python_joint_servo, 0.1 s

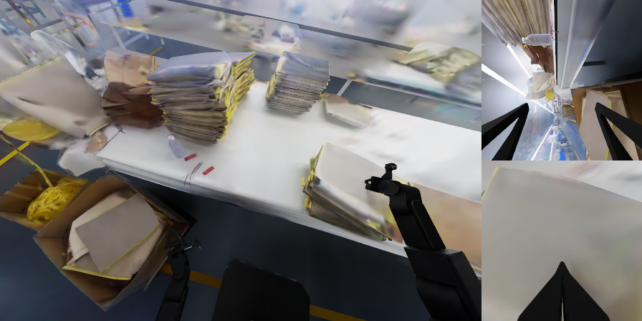R joints -90 22 77 -43 -76 -20 64, 846 -241 211, 59 0 -81, 2 -100 1, 0. L joints -44 -44 27 104 -35 7 -32, 362 608 14, 75 65 -14, -13 -7 -99, 99. Torso joints 180. Base. Camera 403 353 810, 51 7 -86, 28 -96 9
right.servo_j([-1.567, 0.377, 1.337, -0.753, -1.334, -0.341, 1.111])
right.gripper.move(0.000)
left.servo_j([-0.770, -0.767, 0.472, 1.822, -0.618, 0.115, -0.555])
left.gripper.move(0.099)
torso.move(0.180)
base.move(0.000, 0.000, 0.000)

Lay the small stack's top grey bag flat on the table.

right.servo_j([-1.535, 0.377, 1.338, -0.750, -1.334, -0.341, 1.087])
left.servo_j([-0.725, -0.795, 0.408, 1.882, -0.643, 0.108, -0.524])
left.gripper.move(0.100)
